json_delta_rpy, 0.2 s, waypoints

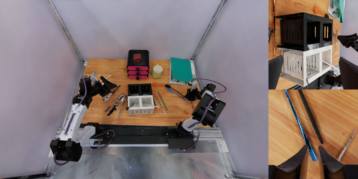R 290 -408 53, 63 39 -67, 49 -87 -5, 14. L 259 175 235, 69 -59 -42, 0 -58 81, 84. Camera -183 6 943, 52 2 -86, 0 -100 -2

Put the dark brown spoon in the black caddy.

{"right": {"position": {"x": 26.9, "y": 15.5, "z": 6.1}, "rotation": {"roll": 1.7, "pitch": -4.4, "yaw": 8.8}, "grip": 0.22}, "left": {"position": {"x": 0.0, "y": 0.0, "z": 0.2}}}
